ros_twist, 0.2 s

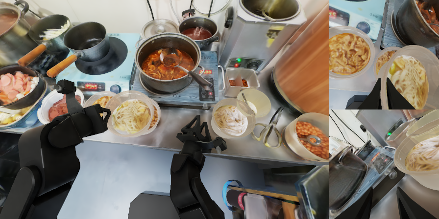R 483 -43 96, 94 -31 -14, -32 -70 -64, 37. L 456 248 180, 66 -15 -74, 18 -92 35, 8. Camera 303 49 552, 43 7 -90, 9 -100 -4

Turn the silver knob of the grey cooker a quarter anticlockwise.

right_twist: {linear: {x: 0.074, y: -0.007, z: -0.045}, angular: {x: 0.01, y: 0.00, z: 0.04}}
right_gripper: {position: 0.036}
left_twist: {linear: {x: -0.001, y: 0.001, z: -0.003}, angular: {x: 0.03, y: 0.01, z: -0.01}}
left_gripper: {position: 0.000}
